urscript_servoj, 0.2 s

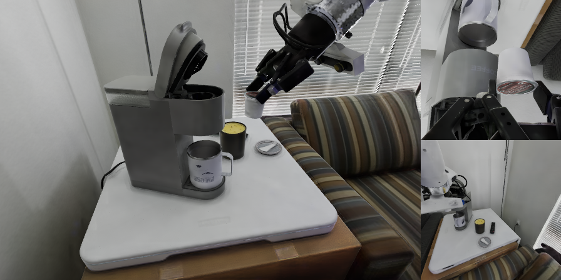R joints -35 13 39 -131 70 148 -120, 588 118 283, 36 62 -70, -87 49 -1, 49. Camera 325 479 434, 65 -57 -51, -67 -74 -4
servoj([-0.6163, 0.2261, 0.6793, -2.2906, 1.2228, 2.5757, -2.1017])
rq_move(114)

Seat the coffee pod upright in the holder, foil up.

servoj([-0.5685, 0.1249, 0.7258, -2.3036, 1.3658, 2.7367, -1.9306])
rq_move(229)
